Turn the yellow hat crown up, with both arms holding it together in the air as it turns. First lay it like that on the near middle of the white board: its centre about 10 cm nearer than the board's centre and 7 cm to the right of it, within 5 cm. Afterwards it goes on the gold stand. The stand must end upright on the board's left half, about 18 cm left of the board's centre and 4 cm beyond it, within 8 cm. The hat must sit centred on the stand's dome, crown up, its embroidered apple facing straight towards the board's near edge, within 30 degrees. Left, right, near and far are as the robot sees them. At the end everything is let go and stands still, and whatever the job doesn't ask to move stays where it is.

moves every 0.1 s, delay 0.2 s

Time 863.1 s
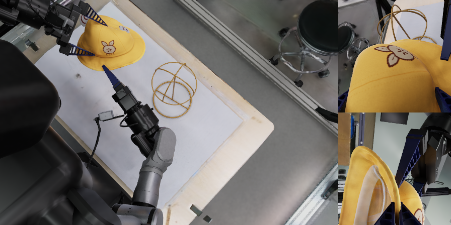C574 R452706345436470570505407464007e483702233 L452698361581557486455545423092e345614359

R506476505512504498494 L506478503511504497490
R504484503507502499494 L503489502506502498490
R501491501 L500499502
R500494500 L499502502
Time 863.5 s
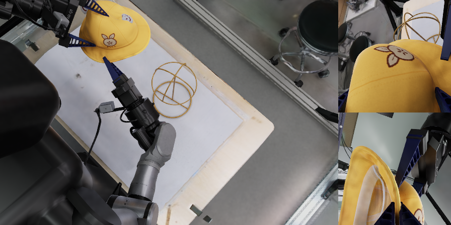C574 R454698347439461569497414449007e480702237 L455687361583555490453560435092e344609356

R500494500 L498502502
R500494500 L498503502
R500494500 L499503502
R500495500 L499502502
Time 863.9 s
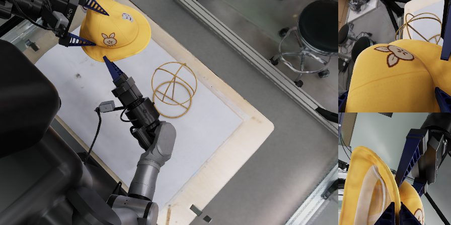C574 R454698347440460569497415448007e480702238 L455686361583554490453560436092e344608356

R500495499 L499502501
R500495499 L498502501
R500495499 L498502501
R500496499 L498503501
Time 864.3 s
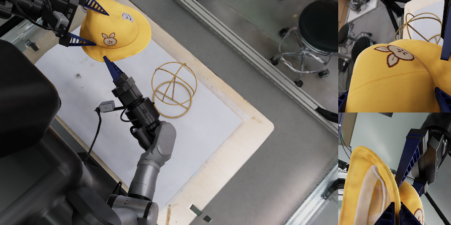C574 R454697347440460569497415448007e480702238 L456686361583554490453560436092e344609356

R499496499 L498503501
R499497500 L498503501
R499497500 L498503501
R499497500 L498503502
R499498500 L498504502
R499498500 L497504501
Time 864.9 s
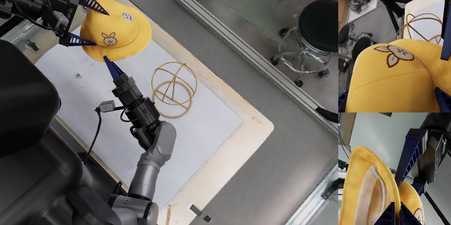C574 R454697347440460569497415448007e480702238 L456686361583554490453561436092e344608356

R499498500 L497504501
L497504501
L497504501
R499499500500500500520 L497504501
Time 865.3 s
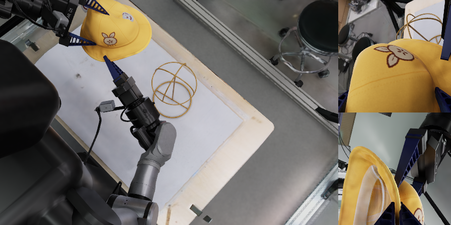C574 R454697347440460569497415448007e480702238 L456686361584554490453561436092e344608356

R499499500500500500520 L498504501
R501505501499501500513 L498504501
R503510501497501500500
R503510501497501499500
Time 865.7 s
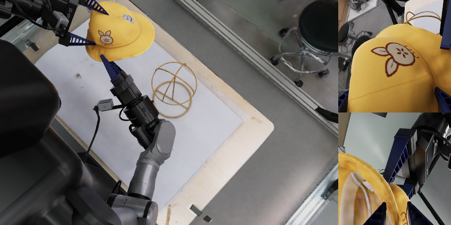C574 R453694347439457567498417445025e480702238 L455687362583555491453560436092e344608355

R503509501
R501507500
R508510492
R514513484
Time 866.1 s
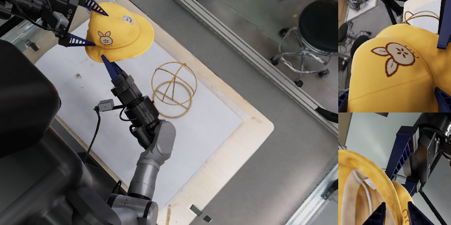C574 R454695347440458568498416446026e480702238 L455687362583555490453560435092e344609356

R519515479
R520515477
R516512484496499493500 L497512501501503500490
R510508491494498486500 L494524502501506500490
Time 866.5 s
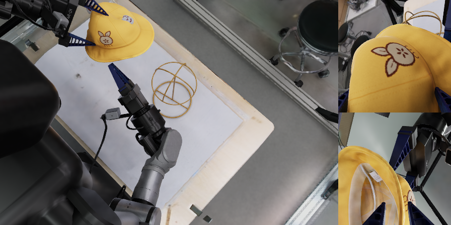C574 R460700340439459568497416446026e483702234 L455687362583555490453560435092e344609356

R507503494495498483500 L492532500500506501490
R507504495494497483500 L492534498500507501490
R508503496494497483505 L492535494499507501490
R509502497495497484505e518490492 L492535492500507501490
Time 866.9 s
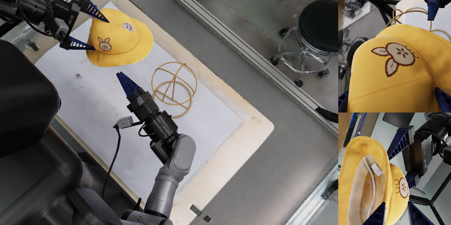C574 R465704337432477569481413454026e491699227 L453697361582555484447561441092e345615359

R510502498495497484505e518490495 L493533488500507500490
R514502499495498484500 L493532486500507500490
R514502500495497485500 L493531483500507501490
R512502500495497486500 L494531482501508501490
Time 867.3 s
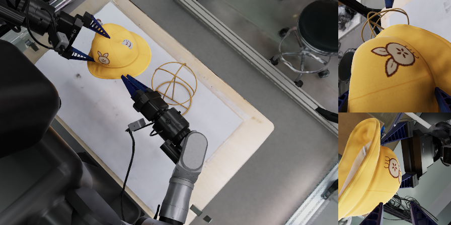C574 R469706335426501568462416460032e501694224 L451711357580555475441562448092e347625364

R513502501496497485500 L495529480501508501490
R514503501496497486500 L495528479500507501490
R516503503495497486505 L495528477500507501490
R516503503495497486500 L495527477500507501490
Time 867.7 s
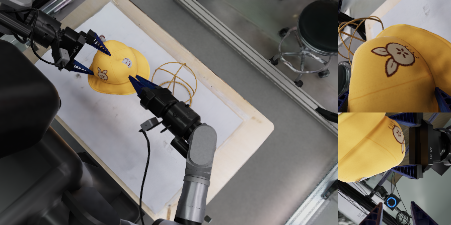C574 R475707336426521564447424464032e511687224 L449723349576556466435562457092e349634366

R516502504496498487500 L496526476500507500490
R516503503496498487500 L496526475501508500490
R518503504496497487500 L496526474501508501490
R519503505496497487500 L497525475501508501490
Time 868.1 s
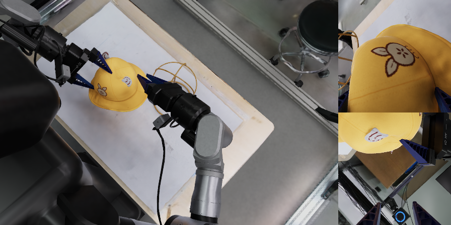C574 R483708337430540560433433467036e519679228 L448734339571556458430563465092e352643368

R521504505495497486500 L497524475501508501490
R521504505495497486500 L497524476501508501490
R524504506496497486500 L498525475501509500490
R525506506496497486500 L498525475501510500490
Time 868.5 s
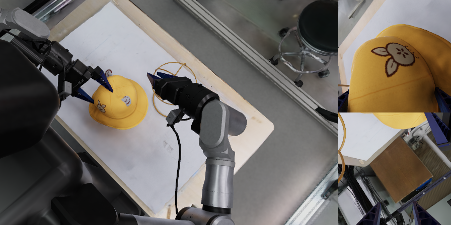C574 R491710339437556554423446467037e524672233 L447744328565557450426563475092e357652368

R528507506496497485500 L497526477501511501490
R529507505496497484500 L498526479501512501490
R518504503497499490500 L498516488501507501490
R515507499498498491500 L498515495501507500490
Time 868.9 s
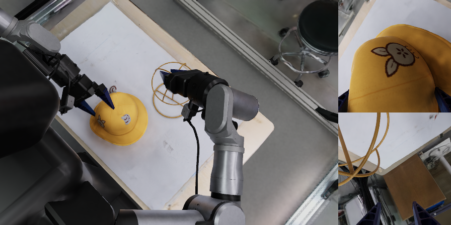C574 R501712342449572548414462465037e528665240 L447754317557558442423563488092e365660369

R518512496498497488500 L498518495501510500490
R516510497498498490500 L499516496501508501490
R507506498499499495500 L499514500501504501490
R503504498 L498513501
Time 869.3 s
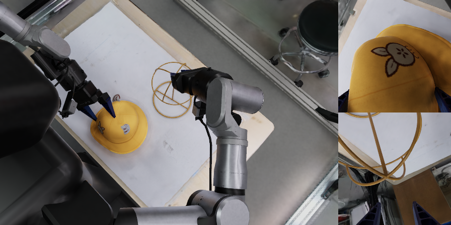C574 R509715342459580544410475464037e529662242 L447761314549559436422563498092e372665368

R502502498 L498512500
R501503497500500499500 L499509500
R501502498 L498508501
R501502498 L498508502
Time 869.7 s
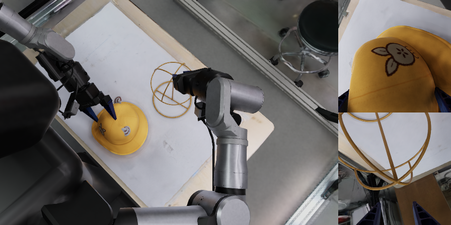C574 R510716342462581544410477463037e529661242 L447765313547559434422563501092e374668367

R501502498500500499500 L498508502
R501502498 L498508501
R501502499 L498508501
R501502499 L498506501
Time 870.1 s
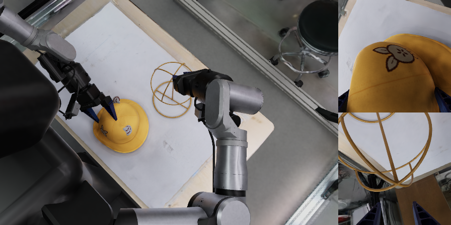C574 R510717341462581544410478463037e529661241 L447768313547559434422563501091e375670366

R501502499 L498505502
R501502499 L497504503
L497504503
L497504503
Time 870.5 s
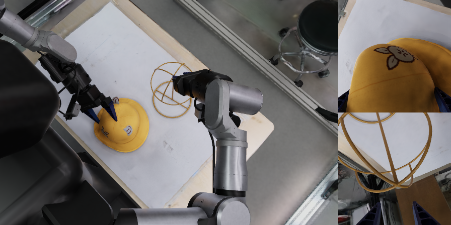C574 R510717341462582544410478463037e529661241 L447768313547558434422563501091e375671366

L497504503
L497504503
L497504503
L497504503
L498504503
L498504503
L497504503
L497504503
L497504503
R495508504500500498500 L497504503501499501514
R491516508 L497504503501499501509
R486519509499500499500 L498503503501499501511
R489520510
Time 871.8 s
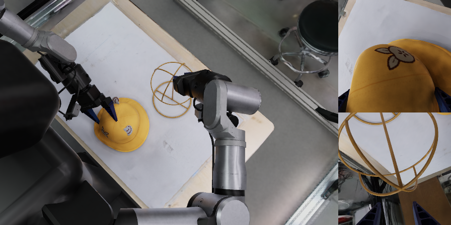C574 R510720342465582544409481463037e529662242 L447769313547559434422563500096e375671366

R491515508500500499500
R495510506
R497504503500500500464
R498501501499500500464
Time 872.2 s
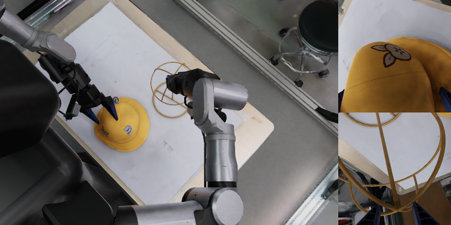C574 R506727345466583544409482464037e527665245 L446769314547560435422562500103e375671366

R499500500500500500478
R499500500500500500484
R499500500500500500484
R499500500500500500484
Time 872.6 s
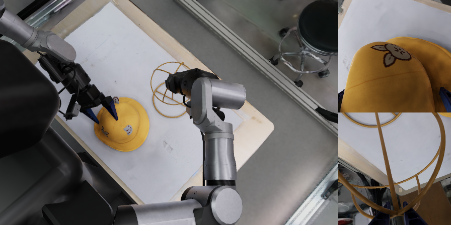C574 R505728346466583544408482464017e526666246 L446769314547560435422562500103e374671366

R498495501 L494493507501499499500
R498490502 L489486515503497499500
R490484512 L488483516506495498500
R483480521501501500490 L489482511507495497500
R475482525 L491486506504496498500
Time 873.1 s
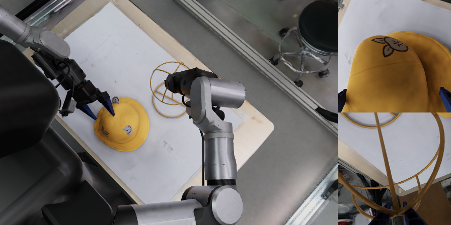C574 R505726346467584543408482465016e526665247 L443766318550562439422563500103e370667367

R474487524501501500490 L495490504502497498500
R471491523 L499494503
R471492522 L500497501
R470493522
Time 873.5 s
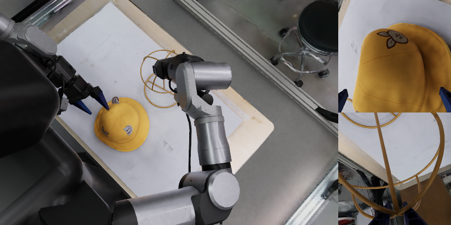C574 R495721355468584544407482467016e524664255 L440761321554564446424565500103e362661367

R471494521501501501490
R470496520
R470496519
R469497519
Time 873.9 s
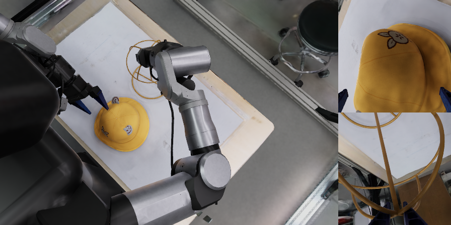C574 R483719363467584544407481467016e520665264 L440761321555564446424565500103e361661367

R468497518
R468498516501501501490
R468498516
R467499515e486496519
